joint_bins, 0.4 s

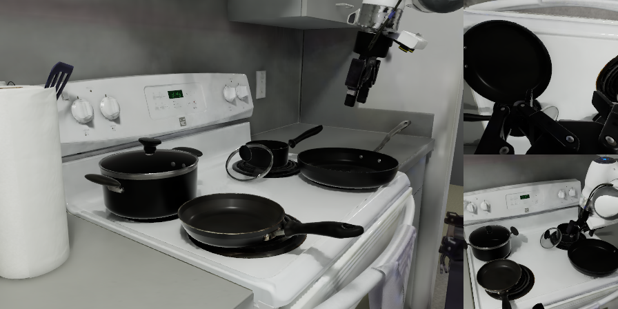R joints 6 -27 18 -139 4 125 24, 423 185 225, 19 -1 -98, 6 100 0, 89. Camera 211 1130 335, 48 -84 -24, -87 -50 0

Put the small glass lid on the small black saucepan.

120 187 139 171 80 133 109 255
